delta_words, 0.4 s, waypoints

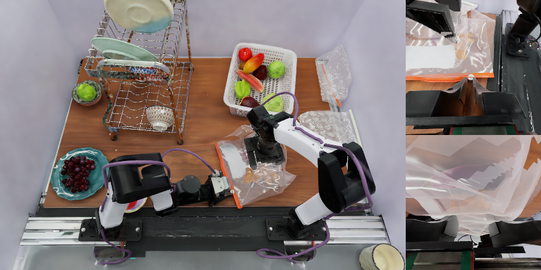R 221 896 379, 5 100 6, 99 -6 14, 63. L 101 933 299, 93 25 25, 26 0 -96, 14. Camera 954, 1 87 49, 100 -1 0

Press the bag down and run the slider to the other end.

R left 3 down 6 away 2 tipleft 1 open 1 L left 4 up 2 away 12 ccw 1 tipright 1 close 1
